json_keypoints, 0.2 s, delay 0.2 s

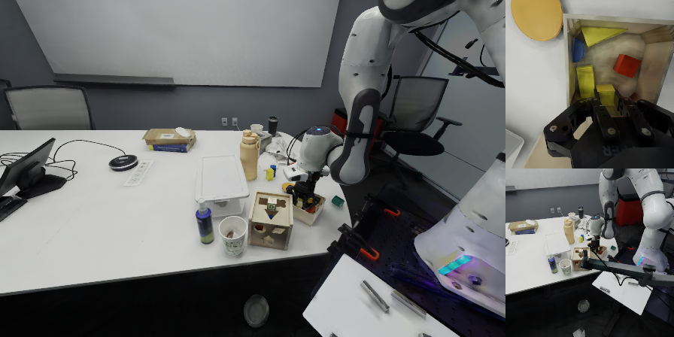R 403 -4 38, 0 0 -100, -98 -18 0, 30. Camera 162 524 598, 58 -59 -56, -69 -72 4
{"arm": {"points": [402.7, -4.6, 157.8, 427.0, -0.1, 37.8, 378.3, -8.9, 37.8]}}

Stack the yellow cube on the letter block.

{"arm": {"points": [400.3, -1.8, 250.5, 410.0, -1.3, 130.5, 390.0, -2.6, 130.6]}}
